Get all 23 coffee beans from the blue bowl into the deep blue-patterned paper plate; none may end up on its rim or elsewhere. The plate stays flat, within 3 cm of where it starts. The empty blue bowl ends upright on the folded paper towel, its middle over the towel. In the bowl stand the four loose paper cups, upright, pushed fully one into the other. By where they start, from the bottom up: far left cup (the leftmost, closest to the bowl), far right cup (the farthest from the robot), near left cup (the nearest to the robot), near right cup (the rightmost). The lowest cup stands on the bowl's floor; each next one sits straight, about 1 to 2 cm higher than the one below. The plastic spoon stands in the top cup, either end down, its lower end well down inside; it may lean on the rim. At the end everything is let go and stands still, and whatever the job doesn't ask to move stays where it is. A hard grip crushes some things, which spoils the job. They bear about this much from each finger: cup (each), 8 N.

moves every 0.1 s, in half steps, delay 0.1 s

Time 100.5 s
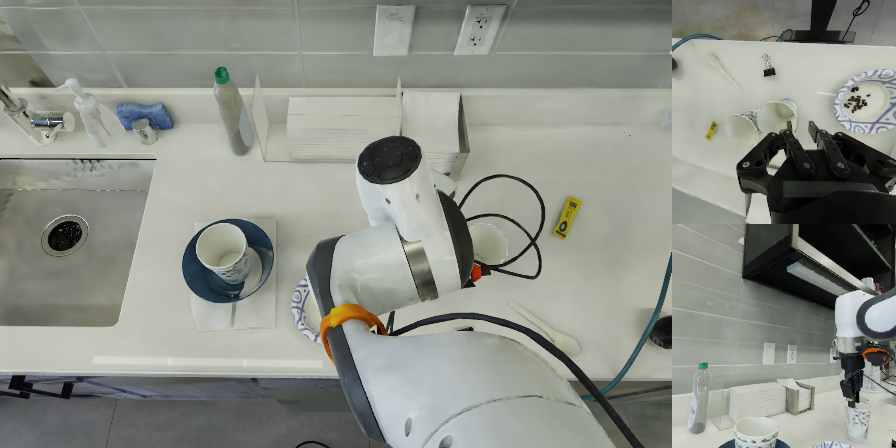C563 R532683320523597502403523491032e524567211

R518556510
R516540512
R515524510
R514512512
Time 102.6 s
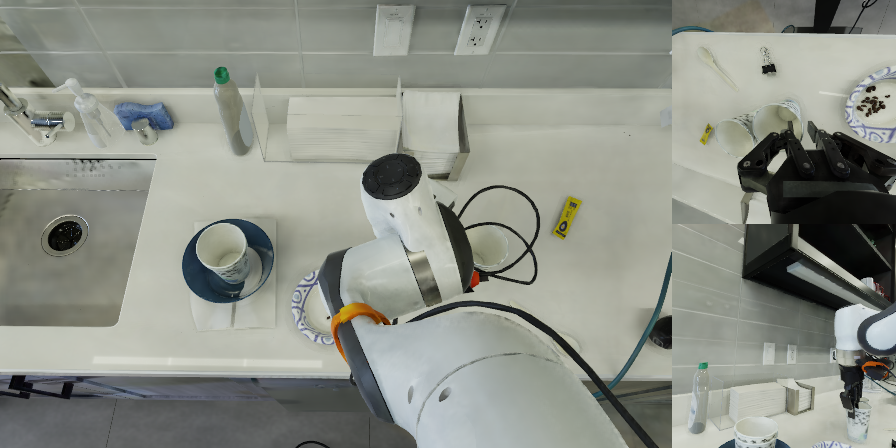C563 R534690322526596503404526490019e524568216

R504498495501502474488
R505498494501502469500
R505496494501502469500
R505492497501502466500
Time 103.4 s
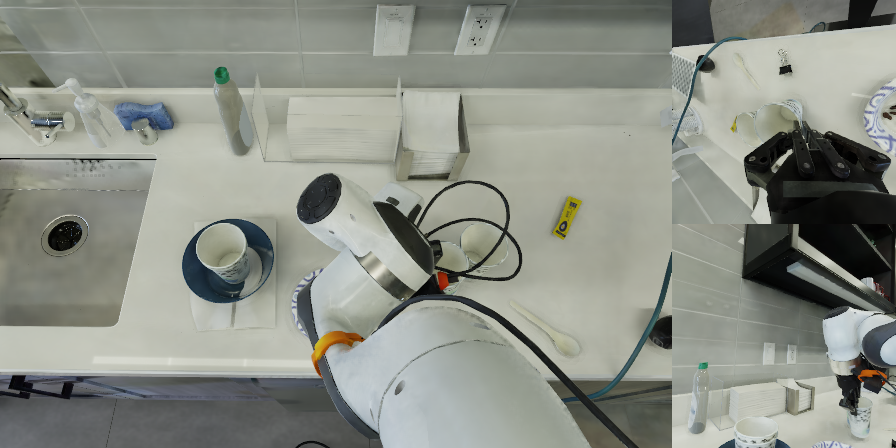C563 R536688322553584506416554492007e522569218

R497464497499502486500
R480446496497500503500
R463430494497500519500
R426416493496500526500
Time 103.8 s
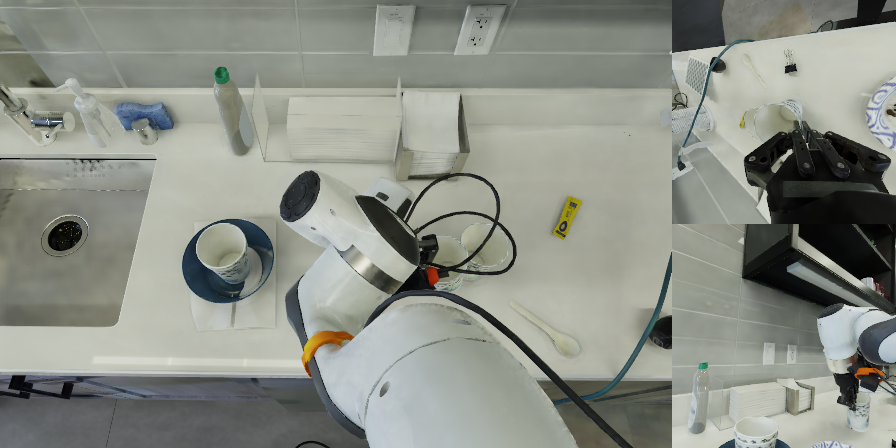C563 R534684323555583506417555493007e521568217

R393406494494498524500
R362410499494496519500
R341420501492494515500
R335430506492496512500
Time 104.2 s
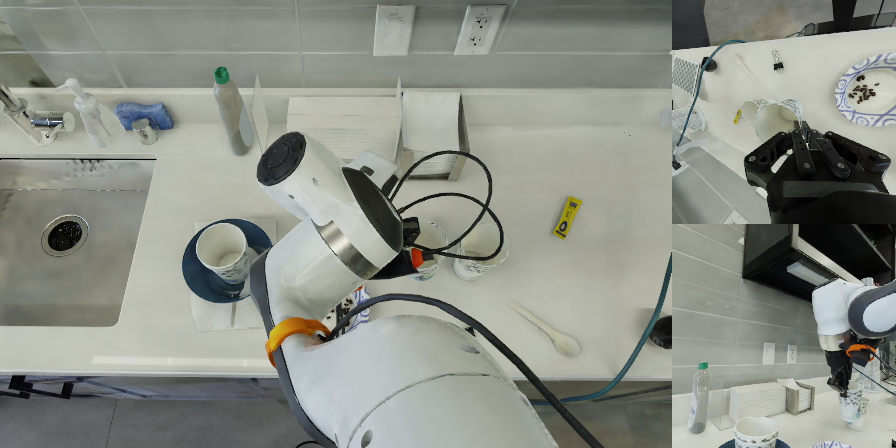C563 R518670325546588507412547494007e520568214

R336434510492498512500
R338440517494500510500
R340444521492502512500
R337446524492502512500
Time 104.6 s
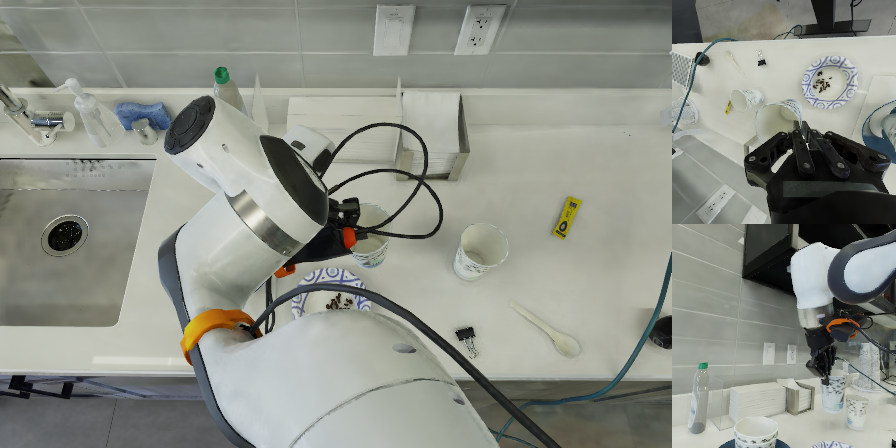C563 R494659327543590508410543491007e516569217

R334446525492502512500
R332452525491502511500
R327456524491504511500
R323472525491504511500
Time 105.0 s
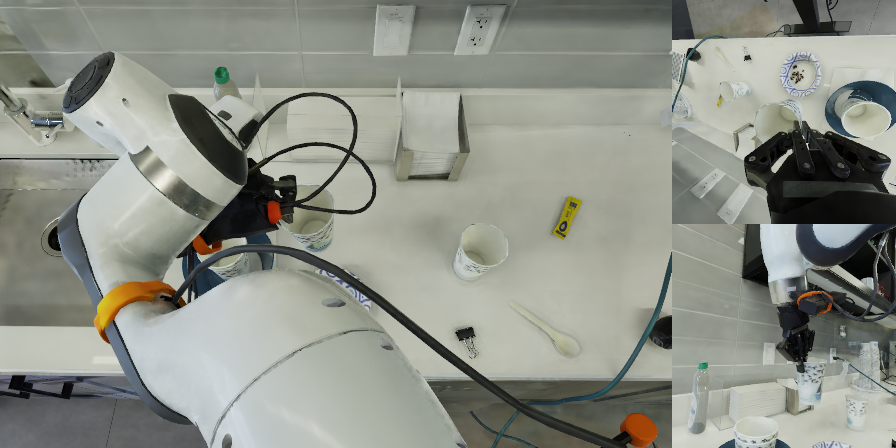C563 R471650330539592508409540491007e511573226

R320484528491504511500
R340500527492502509500
R363508526493502508500
R411510520495502503500
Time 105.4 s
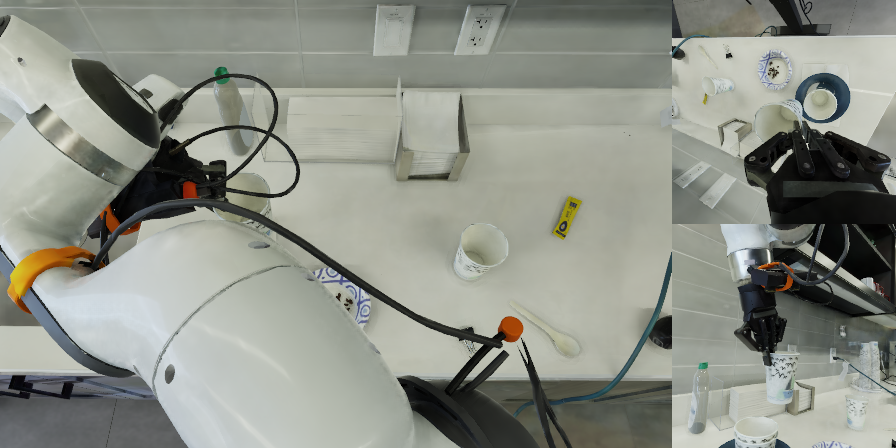C563 R448648333534594506407535491007e504580238

R450506512
R476500506
R489496501
R491494495
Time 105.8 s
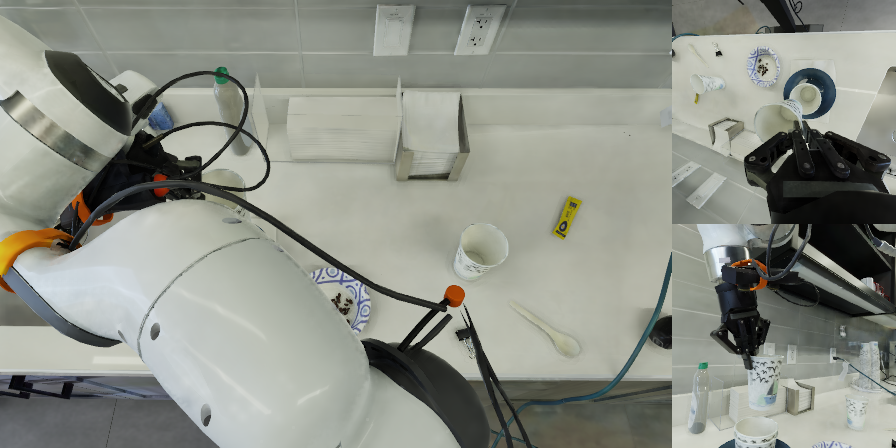C563 R442650336533594505406534492007e499585243

R492496491
R492498491
R494500495
hold
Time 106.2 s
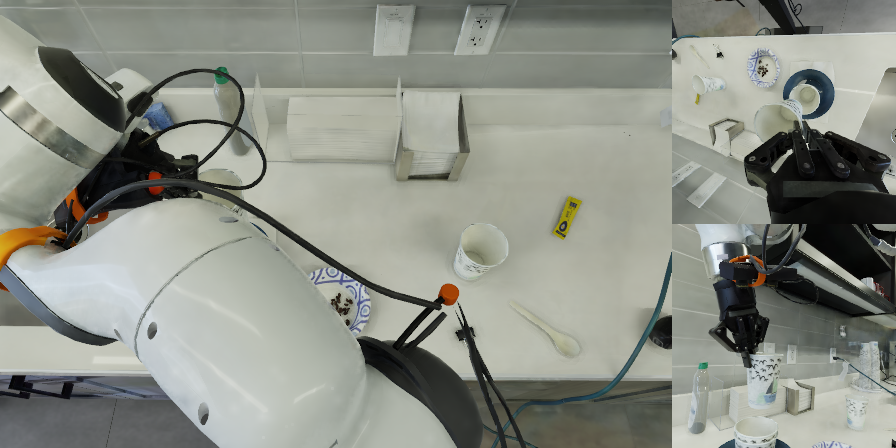C563 R441649335534594504406534491007e499585244

hold
R505502504
R504500501
R503500500
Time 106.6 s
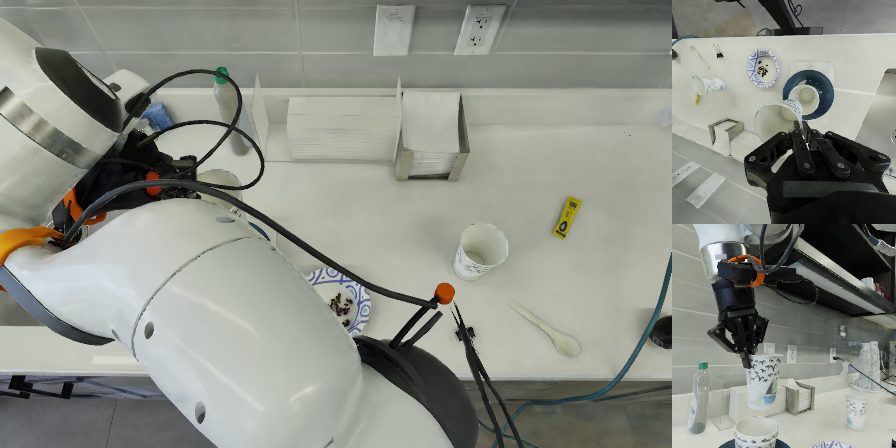C563 R441649335534594504407535492007e498586244

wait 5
R485504484
R468510467499498504500
R465532461
R466554460
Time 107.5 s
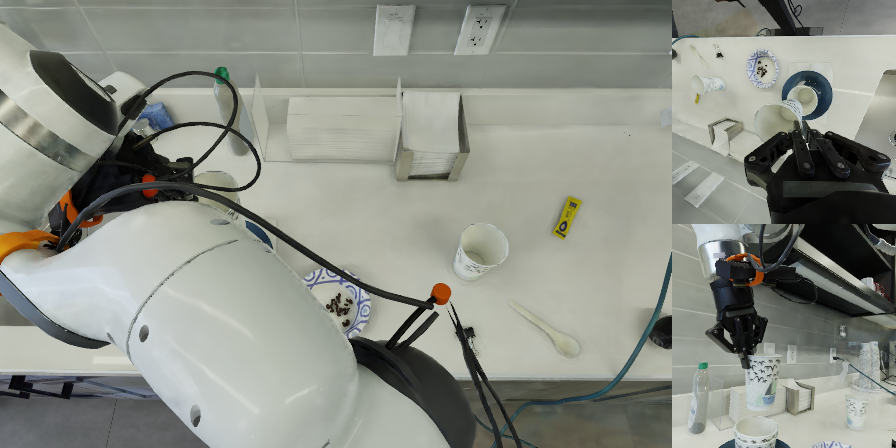C563 R439650333534594504407535490007e498586243

R477572472
R487582481502504504500
R495586488502504504500
R499586492502506504500
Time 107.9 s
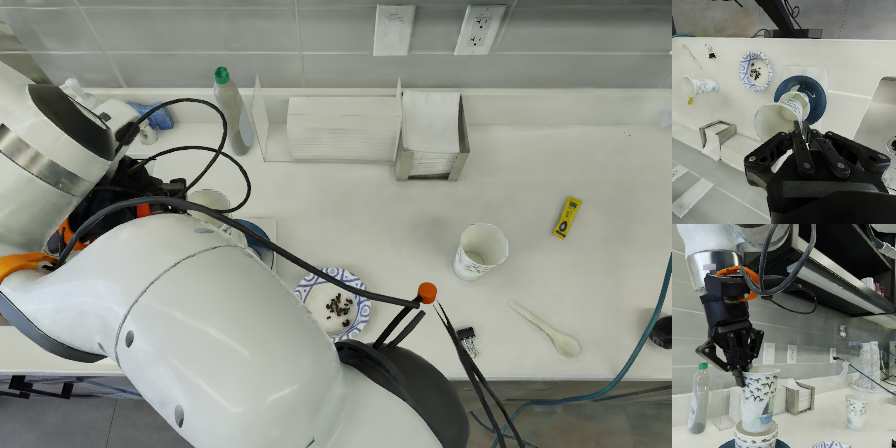C563 R436660330535594504407535489007e497586243

R501576496502506504500
R501566498503506505500
R500556497503504505500
R498550499503504505500
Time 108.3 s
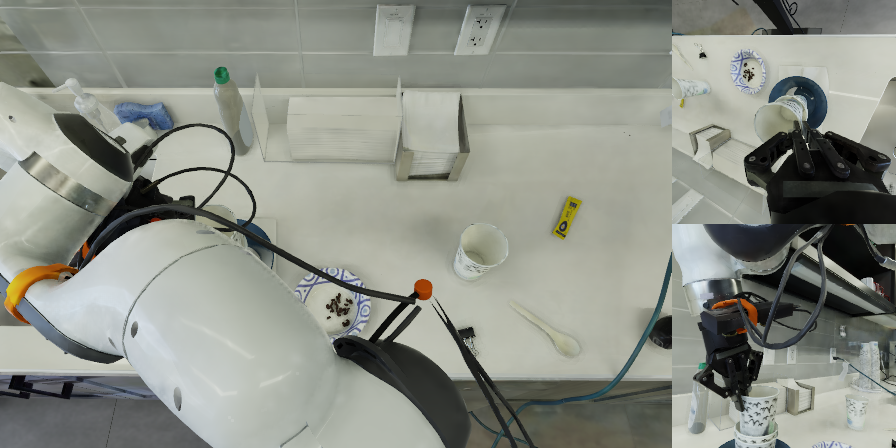C563 R436670330534594503407535489007e497586244

R500536497503504505500
R498524499503504505500
R498514499502504504500
R498510499503504503500
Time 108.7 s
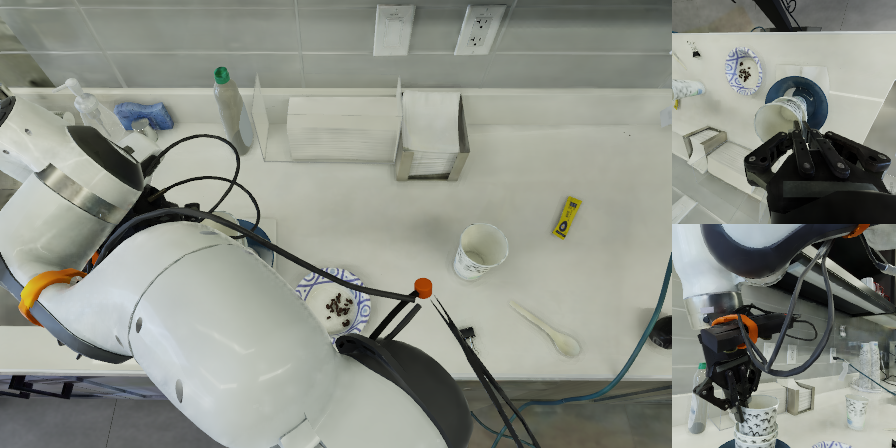C563 R436673329534594503407534489007e497586244

R496508499503504503500
R496508499503504503500
R497508500
R498506499
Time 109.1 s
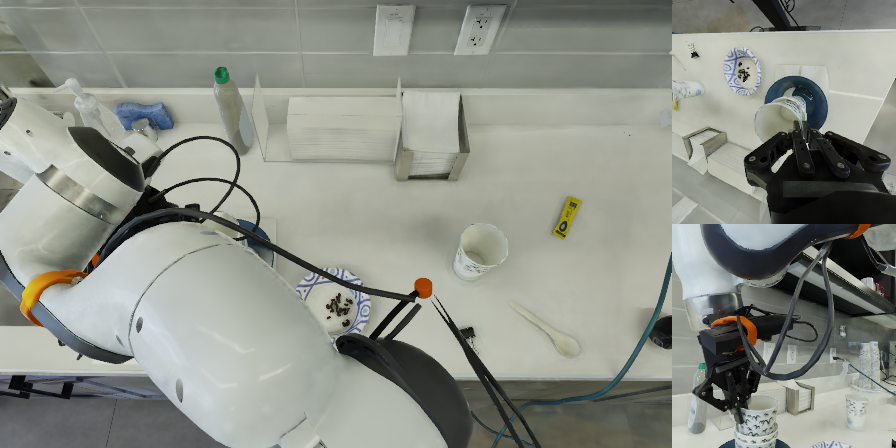C563 R436674330534594504406534491007e497586244

hold
hold
R500496497
R501496498
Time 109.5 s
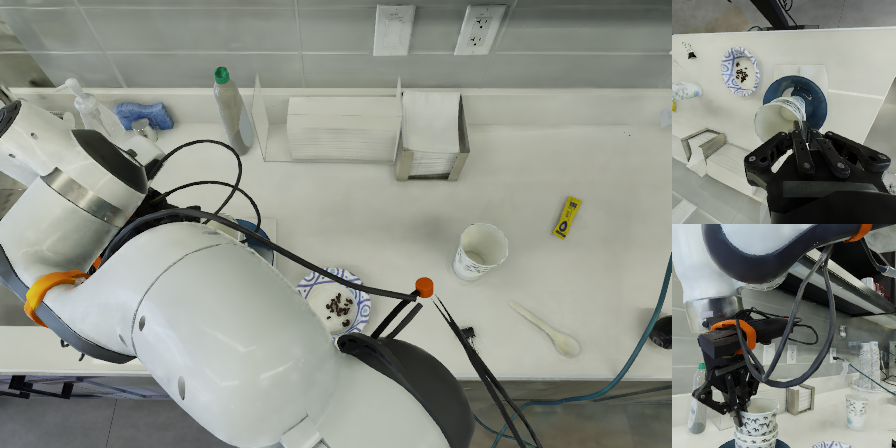C563 R436675329533594504406533491007e498586244

R501496498
R503496500
R503496500
R503496500
hold
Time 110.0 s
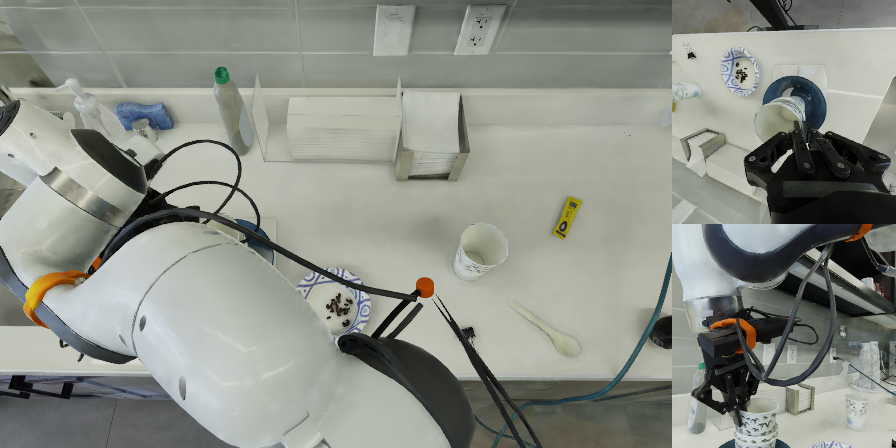C563 R436674329533594504406533491007e498586244

hold
hold
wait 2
R500500500500500500524
R500500500500500500524
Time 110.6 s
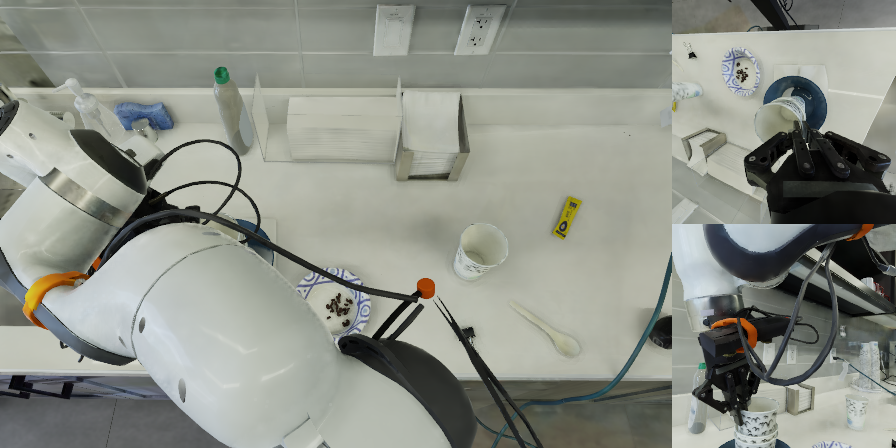C563 R436674329533594504406533491010e498586244

R500500500500500500521
R500500500500500500513
R491470498
R483442498
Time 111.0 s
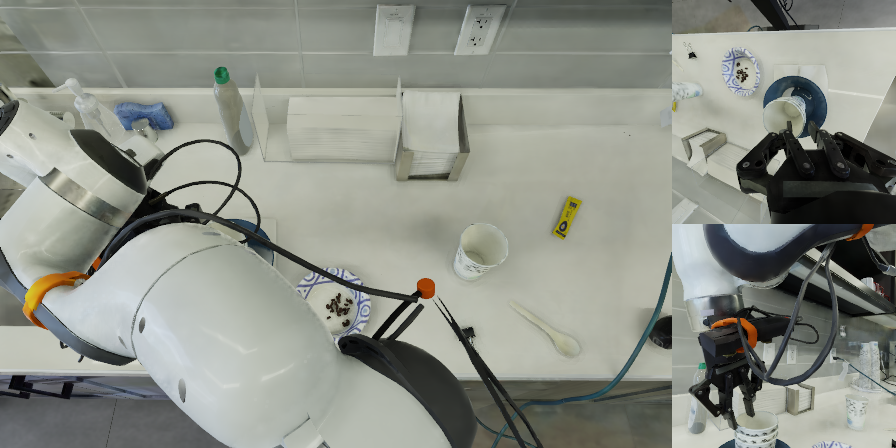C563 R436674329533594504406533491032e498585243

R528436498499500502500
R575440497
R626466496495498503500
R661488493493498505500
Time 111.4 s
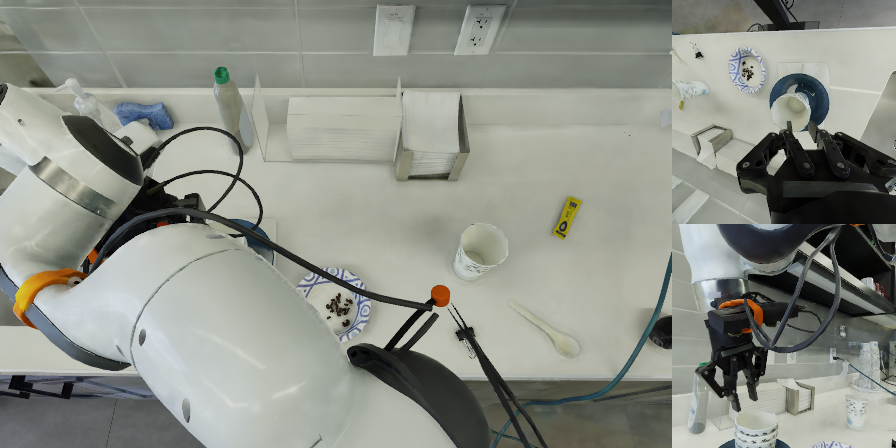C563 R442665331533594506406533493032e502582240

R677504490493496508500
R679512487495496506500
R677512483496496507500
R670512482496496507500
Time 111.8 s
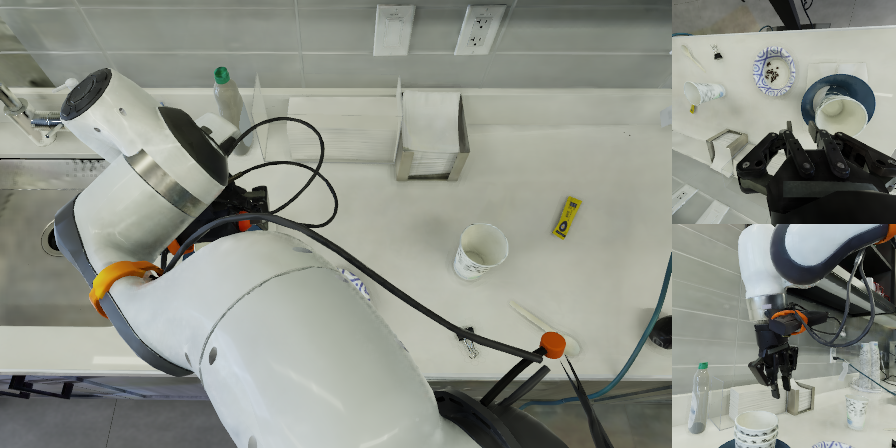C563 R470666332532595504406532493032e511575231

R665510483498494509500
R662508486496494510500
R661508487498494511500
R660506491498494511500
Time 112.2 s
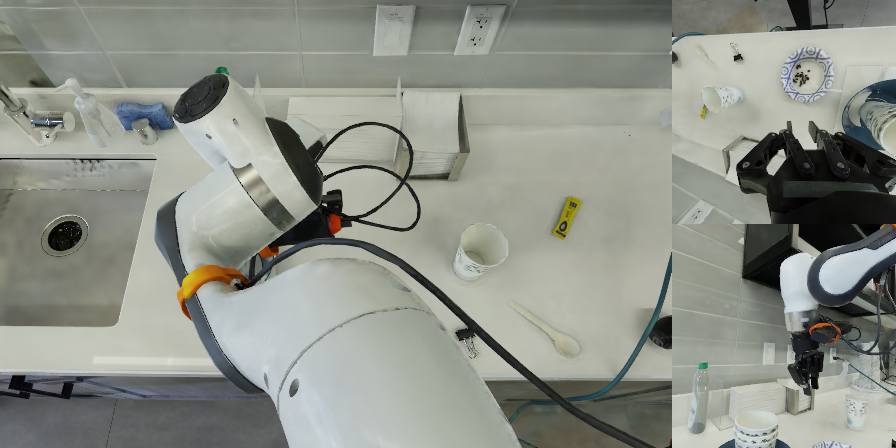C563 R497668331531595502405531493032e518570222

R658506493499494510500
R656506496499494510500
R653506499499494510500
R653506502499494510500
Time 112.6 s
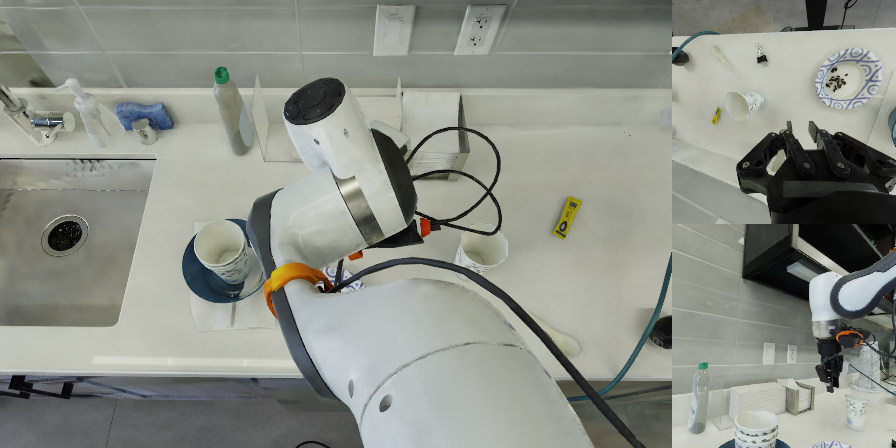C563 R524670331529596502405529493032e522568217

R650510505499494510500
R648516508499494510500
R611538510501494508500
R577558512501494508500
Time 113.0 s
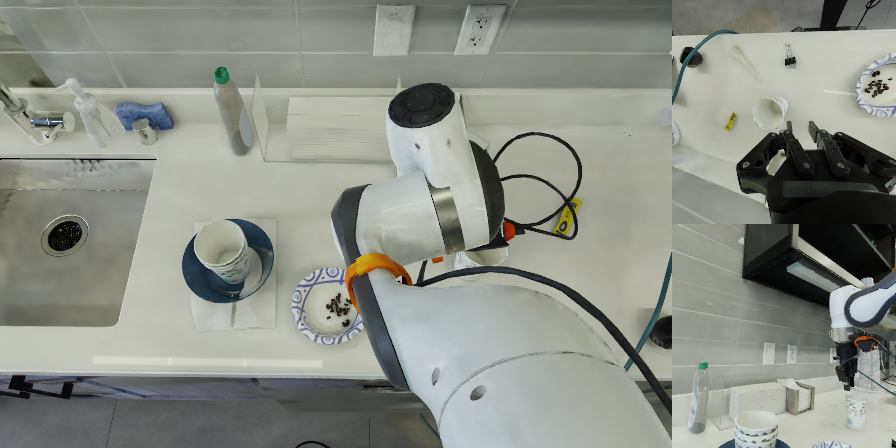C563 R548672330527596501404527493032e526568216

R532550515501494508500
R505536518499494507500
R493516520500494506500
R491504522502494504500
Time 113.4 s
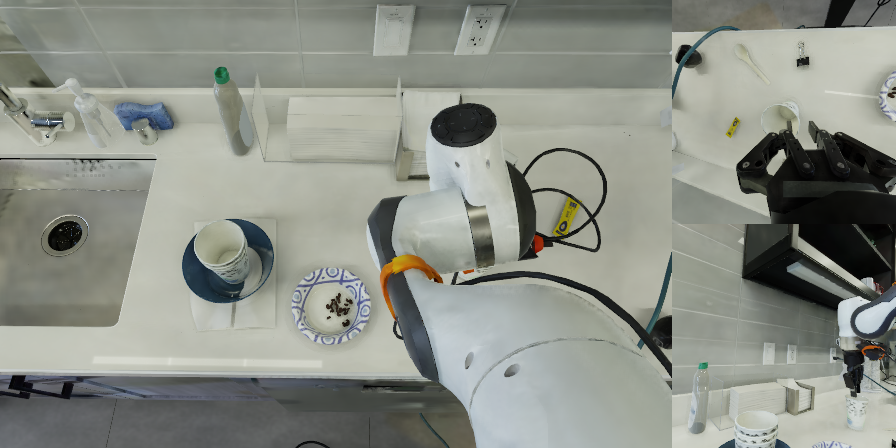C563 R553679329526597501404526492032e527568217

R493498520502494504500
R491500519500494503500
R494500516
R495500514
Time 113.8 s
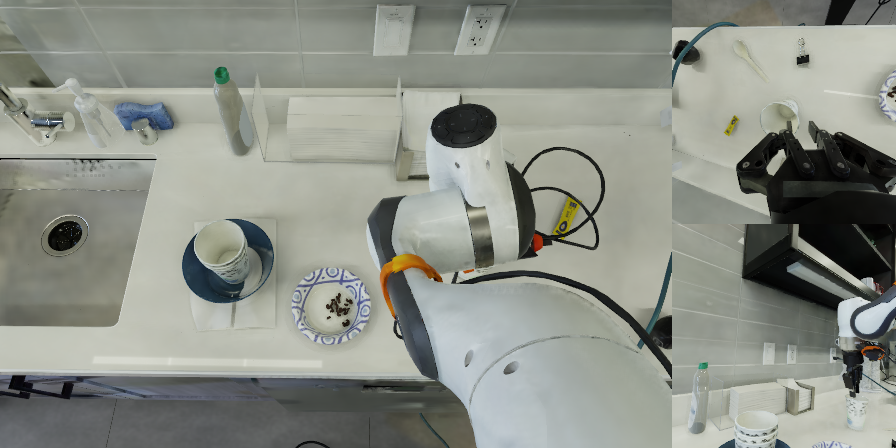C563 R553678330525597502404525491032e527569218

R497500513
R499500510
R500500506
hold
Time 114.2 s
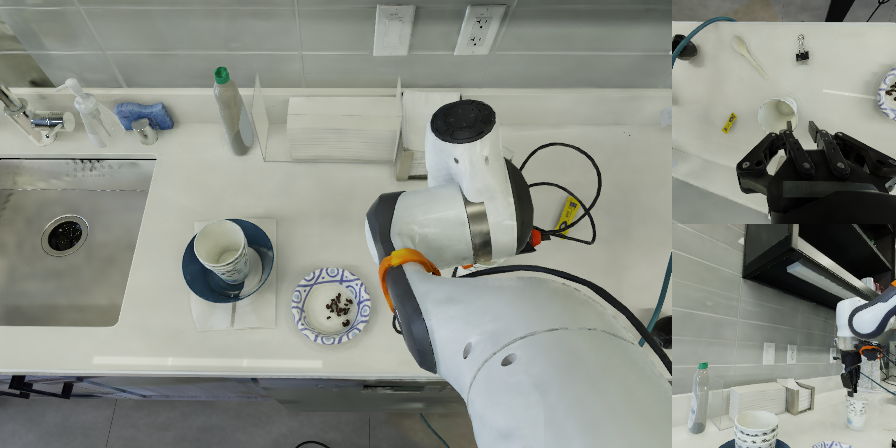C563 R552679332524597503404524490032e527569219

hold
R501498496
R501498496
R500498494
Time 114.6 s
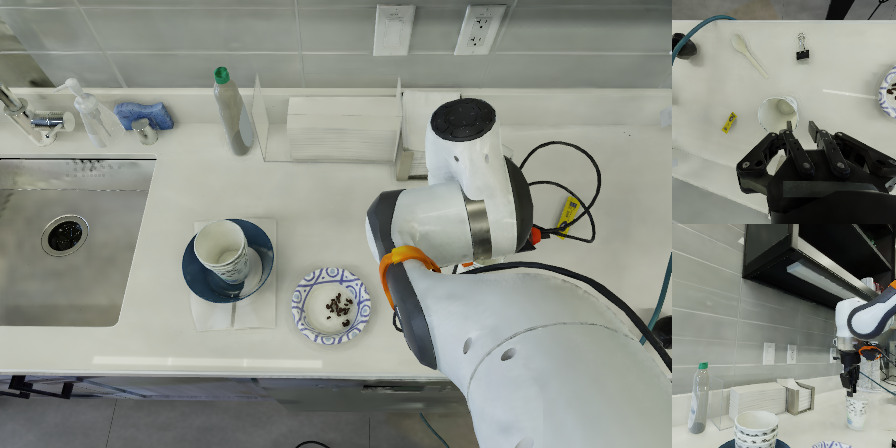C563 R552679332524597502404524490032e528569220

R500498494
R500498494
R500498494
R500498494
R505516494
R510534495
R514552496
R516564500
R516564506
R516560509
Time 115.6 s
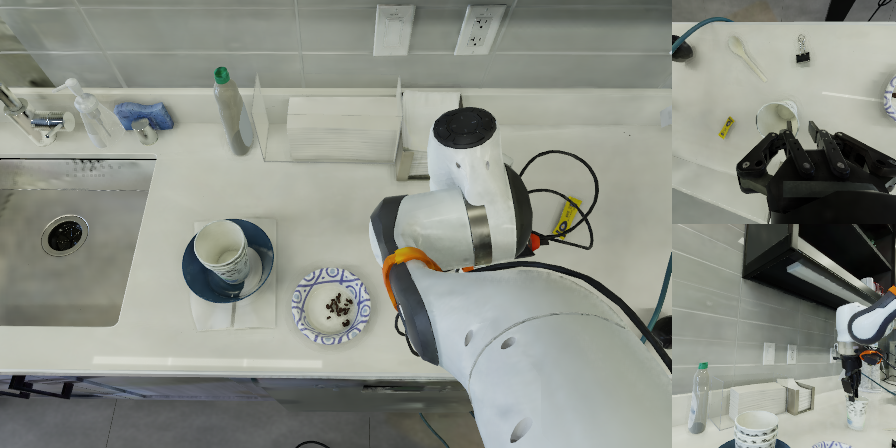C563 R554685331523597500403523490032e528570222

R513540509
R512524508
R509512508505500497500
R508506507507500498500
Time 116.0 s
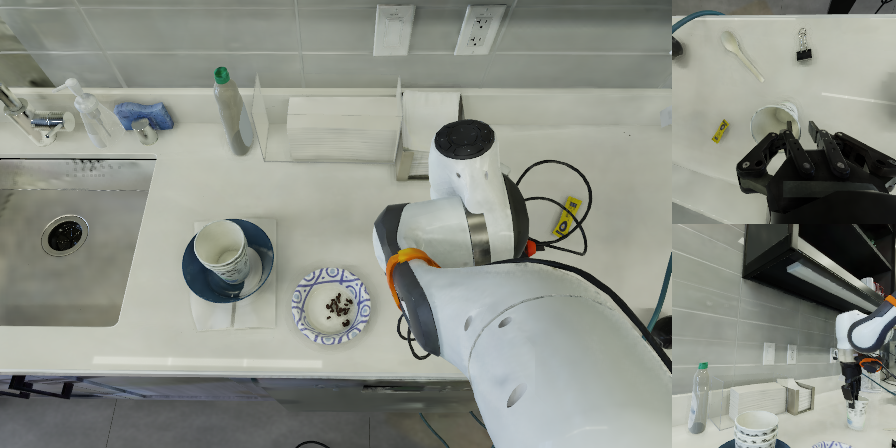C563 R554690331523597499403523490032e529571225

R508506507507500498500
R507506504
R506506500
hold
